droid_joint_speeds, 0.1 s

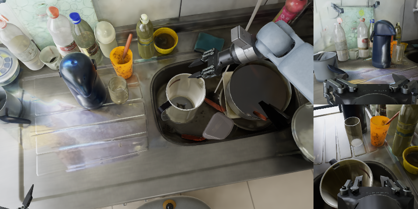R joints -143 -40 107 74 61 -21 -59, 587 -130 262, 12 70 -71, 97 -23 -7, 41. L joints 105 -66 -100 -117 -40 22 64, 305 451 301, 90 -36 -24, -38 -92 -4, 103. Camera 195 53 1112, 32 -5 -95, -16 -99 0

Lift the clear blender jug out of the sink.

[-0.08, -0.07, -0.01, -0.03, 0.01, 0.03, 0.06, 0.62, 0.00, 0.00, 0.00, 0.00, 0.00, 0.00, 0.00, 0.00]
